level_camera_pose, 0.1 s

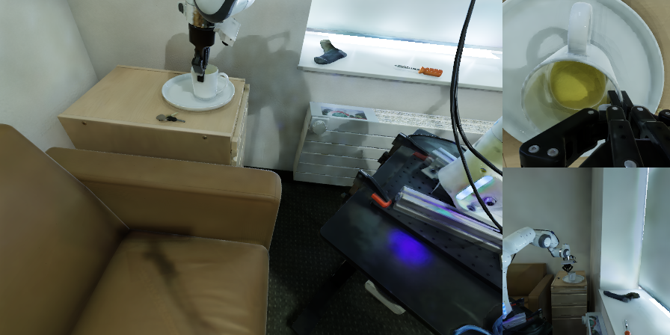R -142 389 770, -11 99 5, -12 3 -99, 6. Camera 519, 4 72 69, 100 -6 0
R465597442489599505488503401006

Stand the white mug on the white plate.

R462598443489599506488505401000
